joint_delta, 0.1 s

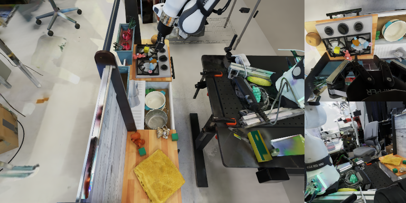R joints -37 41 10 -115 -16 171 -12, 601 -272 192, 28 -7 -96, 5 100 -6, 53. Camera 589 478 815, 3 -54 -84, -100 -5 0

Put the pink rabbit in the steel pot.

R442701558765508417394492
